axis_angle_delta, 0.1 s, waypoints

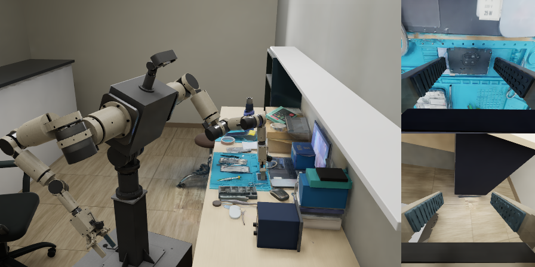R 248 -456 -3, 71 0 -70, 22 -95 23, 76. L 614 338 13, 7 3 -100, 34 -94 -1, 76. Base. Camera 988 -1302 853, -38 86 -34, 91 40 0

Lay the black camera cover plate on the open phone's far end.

right position: 0.0 0.0 0.0
left position: 0.0 0.0 -0.2; rotation: 0.33 0.66 -0.67 0.2
base: 0.0 0.0 0.0
